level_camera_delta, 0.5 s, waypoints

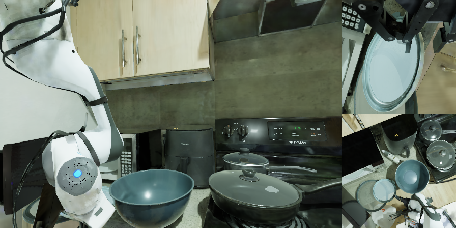R -296 323 564, -33 63 70, 20 77 -60, 40. Camera 359, 0 -2 100, 100 3 0

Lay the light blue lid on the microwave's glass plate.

R495516515500499500460
